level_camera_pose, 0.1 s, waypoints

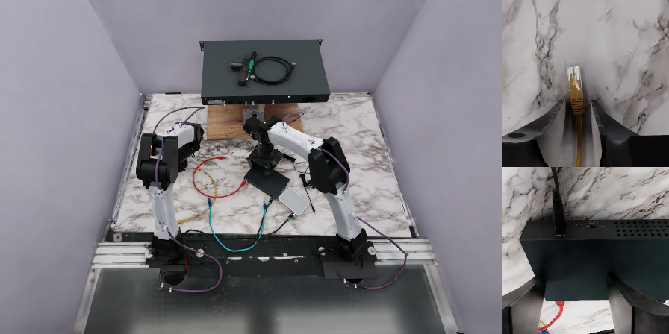R 37 894 489, 2 100 4, 81 1 -59, 59. L -326 914 509, -73 67 -11, -15 1 99, 26. Camera 933, 0 87 49, 100 0 0
R509723372502600504581501441059 L419729377427567489485501599026

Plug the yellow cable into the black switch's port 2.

R511730371508600498581493442060 L419728377427567489485500599000
